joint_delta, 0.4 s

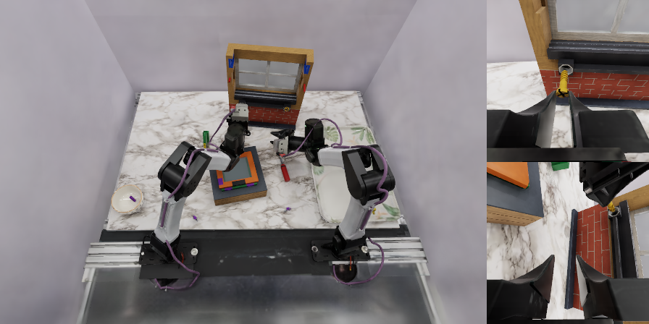R joints 14 108 52 28 -50 -78, 432 -88 96, 37 88 -30, 62 1 79, 32. L joints -36 122 67 57 -31 -1, 515 45 140, 100 -8 2, -8 -100 2, 18. Camera -167 47 949, 50 -1 -87, -2 -100 0

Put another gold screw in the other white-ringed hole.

R500500500500500500501 L504499503493511498482
